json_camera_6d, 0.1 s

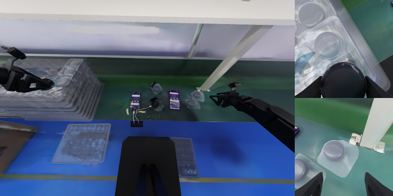R 447 -14 543, -26 -31 92, 94 -28 17, 57. L -466 -66 369, 24 9 97, 86 45 -25, 56. Base. Camera 569, 1 -49 -87
{"right": {"position": [0.447, -0.014, 0.543], "rotation": [-0.205, -0.910, -0.362, 0.944, -0.281, 0.171], "gripper": 0.057}, "left": {"position": [-0.466, -0.066, 0.369], "rotation": [0.459, -0.888, -0.035, 0.855, 0.453, -0.253], "gripper": 0.056}, "base": [0.000, 0.000, 0.000]}

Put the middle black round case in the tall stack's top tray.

{"right": {"position": [0.447, -0.014, 0.543], "rotation": [-0.205, -0.910, -0.362, 0.944, -0.281, 0.171], "gripper": 0.058}, "left": {"position": [-0.467, -0.065, 0.371], "rotation": [0.458, -0.888, -0.036, 0.856, 0.452, -0.250], "gripper": 0.044}, "base": [0.000, 0.000, 0.000]}
